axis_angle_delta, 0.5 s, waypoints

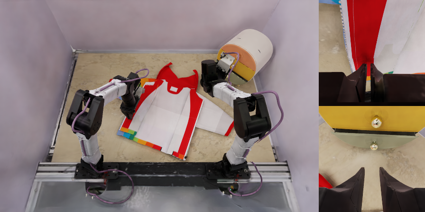R 465 -313 142, 67 -65 -36, -69 -72 3, 23. L 273 165 40, -4 -7 -100, -33 -94 8, 7. Camera -148 16 971, 46 0 -89, 0 -100 0

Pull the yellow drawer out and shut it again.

right position: 2.2 -2.1 0.3; rotation: -0.25 -0.86 -0.45 3.1; gripper: 2.4
left position: 0.0 0.0 0.0; rotation: 0.87 -0.49 -0.08 0.1; gripper: 0.0
